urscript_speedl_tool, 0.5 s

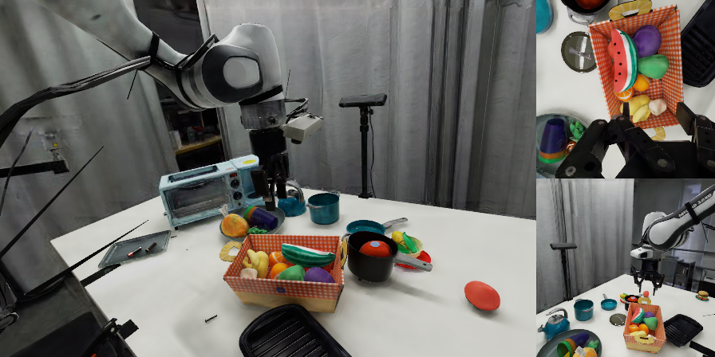R -15 228 519, 0 100 0, -42 0 -91, 61. Camera 471, -5 31 95, 99 15 0

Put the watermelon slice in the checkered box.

halt
